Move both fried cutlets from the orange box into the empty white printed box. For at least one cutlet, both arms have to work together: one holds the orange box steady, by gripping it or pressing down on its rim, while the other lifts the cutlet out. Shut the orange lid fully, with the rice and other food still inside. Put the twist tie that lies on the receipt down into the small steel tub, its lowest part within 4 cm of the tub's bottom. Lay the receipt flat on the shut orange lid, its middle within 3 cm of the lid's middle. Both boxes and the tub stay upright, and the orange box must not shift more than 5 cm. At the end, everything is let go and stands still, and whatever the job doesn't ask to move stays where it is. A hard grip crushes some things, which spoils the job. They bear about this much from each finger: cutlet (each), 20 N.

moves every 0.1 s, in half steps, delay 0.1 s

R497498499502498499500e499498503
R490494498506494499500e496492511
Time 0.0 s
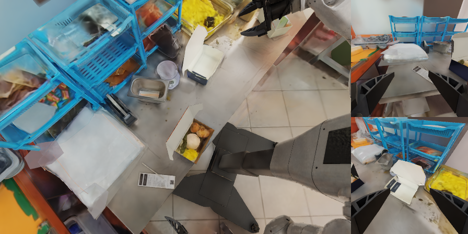C574 R570636386419558502502498600089e682623343 L487667199435529570573500568090e597660192

R480486494514488498500e493482521
R468480489520482495500e487472533
R457474481526474494500e481462543
R449470472534468492500e475452550
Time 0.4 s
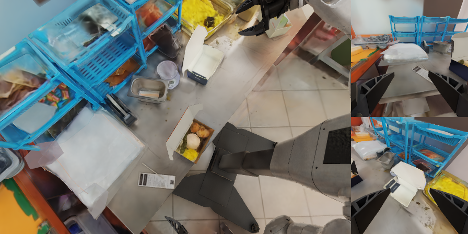C574 R565632384420560501492487599089e680618348 L487667199435529570573500568090e597660192

R441470464538462491500e467444556
R432470451541456489500e455436559
R429474441545452487500e446430559
R428482424547444486500e437424557
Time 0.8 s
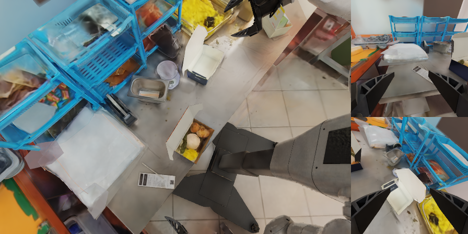C574 R554627378423564497469466589089e674609357 L487667199435529570573500568090e597660192

R428488410549438485500e426420554
R433496402550436485500e413418546
R436506391552432484500e403420538
R445516382553428481500e391420528
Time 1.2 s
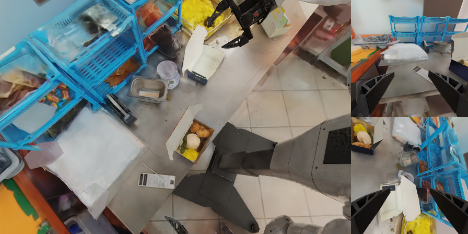C574 R538624359434574490430444545089e657591368 L487667199435529570573500568090e597660192

R457526379553426481500e386420517
R466534379553424481500e380424505
R477542378552422479500e374432492
R489548381552422479500e372438479
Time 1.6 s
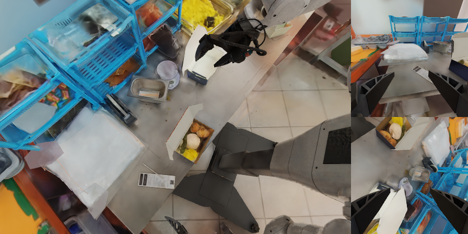C574 R530629335450586490416449480089e634576371 L487667199435529570573500568090e597660192

R496548386550424480500e375446467
R504552394550424480500e378454454
R508550401549426483500e383462446
R513548407546430485500e393472439
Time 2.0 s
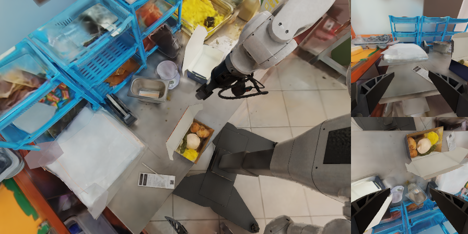C574 R529638315465594499433474430089e613566366 L487667199435529570573500568090e597660192

R516546413542432486500e403478436
R517542421539436488500e414484433
R519538429536442492500e423490433
R518534436532446493500e436496436
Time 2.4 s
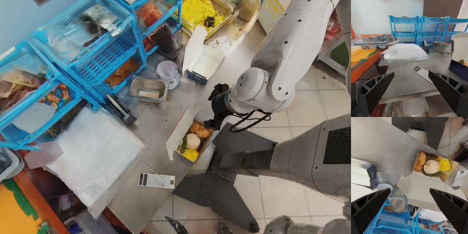C574 R532648297471595515479508403089e591561351 L487667199435529570573500568090e597660192

R519530442528452493500e445498440
R517524452522460496500e457500448
R512518461518468496500e467502458
R508512471513478498500e475502467
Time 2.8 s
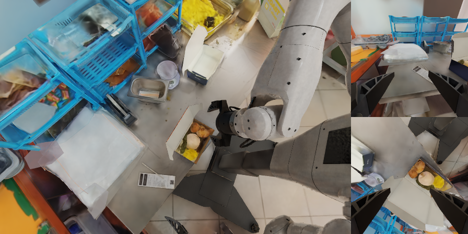C574 R535653287469592523510527404089e581561340 L487667199435529570573500568090e597660192

R505506482506488499500e486502480
R504504494e494500492
hold
hold
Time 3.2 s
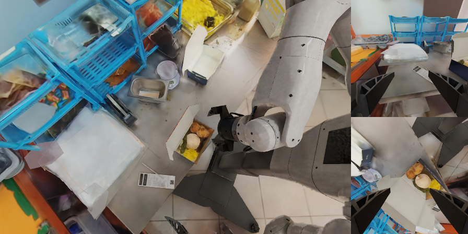C574 R536655284468591524518531407089e578561337 L487667199435529570573500568090e597660192

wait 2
R492524502e491512495
R476580509e473542491
R471624518e463568487
R485610520e470562488
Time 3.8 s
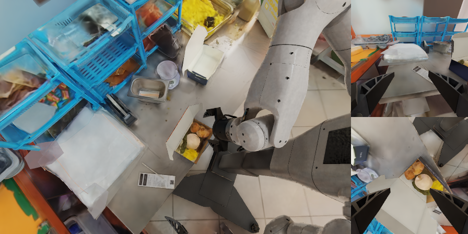C574 R533661284466591523518531407089e576564336 L487667199435529570573500568090e597660192

R497554512e486530494
R499514503
hold
hold
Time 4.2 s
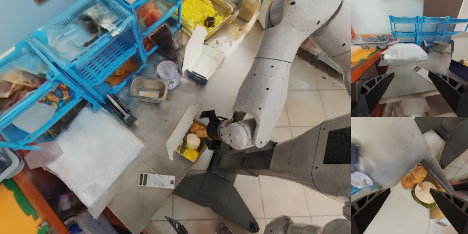C574 R531675287468592524518531407089e572572334 L487667199435529570573500568090e597660192

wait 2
R495508503501500502495
R490518507501498502495
R489522510500500500492
R490522511500500500492
R490522511500500500492
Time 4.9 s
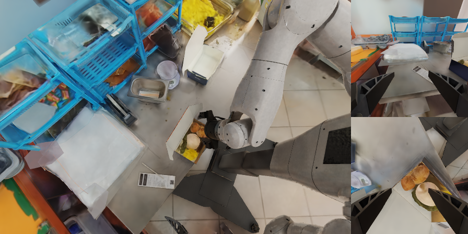C574 R529678288466591524518531407081e571574334 L487667199435529570573500568090e597660192

R493524512501500497492
R492524511500500500492
R490524507500500500492
R492526506500500500492
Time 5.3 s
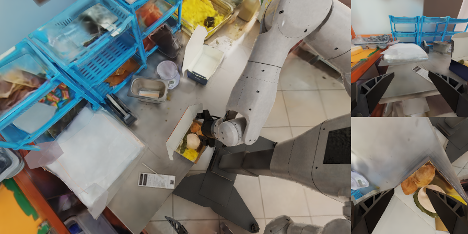C574 R527683290467591524519531407070e571577334 L487667199435529570573500568090e597660192

R490526507500500500492
R498516505500502500492
R499504503502502499492
R501500502502500499492
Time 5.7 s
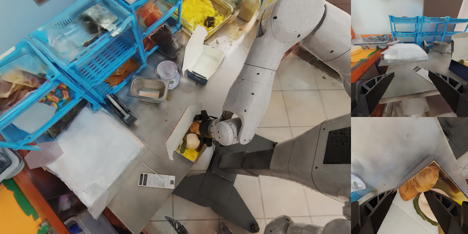C574 R526687290467591524518531407059e570579334 L487667199435529570573500568090e597660192

R500500500500500500492
R501500502500500500492
R501500502500500500492
R501500502500500500492
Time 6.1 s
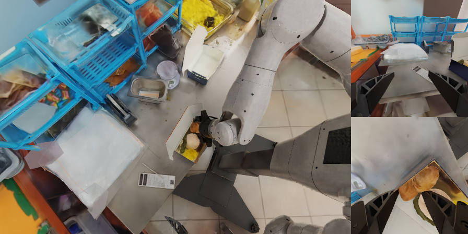C574 R526687290467591524518531407048e570579334 L487667199435529570573500568090e597660192

R500500500500500500492
R500500500500500500492
R500500500500500500492
R500500500500500500492
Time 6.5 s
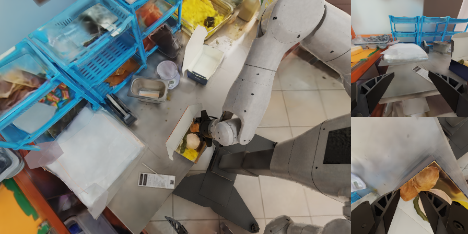C574 R526687291467591524518531407037e570579334 L487667199435529570573500568090e597660192

R500500500500500500492
R500500500500500500492
R500500500500500500492
R500500500500500500492
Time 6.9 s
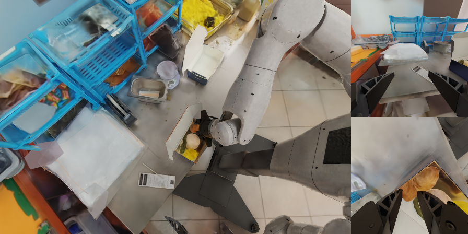C574 R526687291467591524518531407027e570579334 L487667199435529570573500568090e597660192

R500500500500500500492
R500500500500500500495
R500500500500500500495
R500500500500500500506
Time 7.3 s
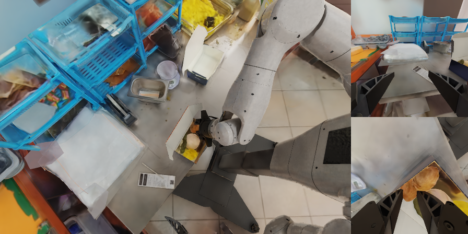C574 R526687291467591524518531407026e570579334 L487667199435529570573500568090e597660192

hold
hold
hold
R514462491
R528422480
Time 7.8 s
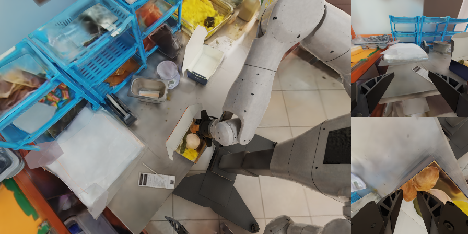C574 R527686290467591524518531407026e570578334 L487667199435529570573500568090e597660192

R527400474
R529400477
R545412501498506501500
R559424521499512503500
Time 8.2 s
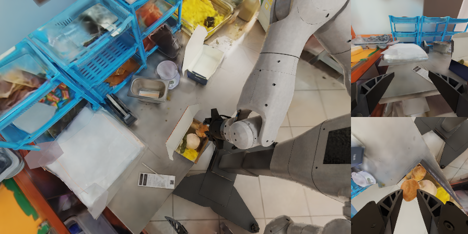C574 R533670287468591524518531407026e574569335 L487667199435529570573500568090e597660192

R563434543501516502500e555432527
R559438554500516500500e568428530
R535438572501518502500
R519440582501518502500
